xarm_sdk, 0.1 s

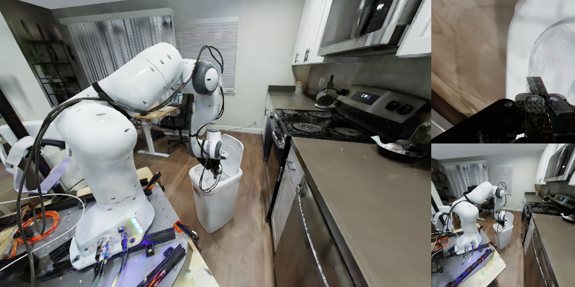R 499 193 -263, 1 -2 -100, 8 100 -2, 0. Camera 32 -418 401, 54 70 -46, 79 -61 0
arm.set_servo_cartesian([499.3, 193.1, -263.0, -178.9, 0.5, 175.5])
arm.set_gripper_position(0)

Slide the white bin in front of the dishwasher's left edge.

arm.set_servo_cartesian([520.7, 189.4, -257.5, -179.9, -0.1, 177.1])
arm.set_gripper_position(3)
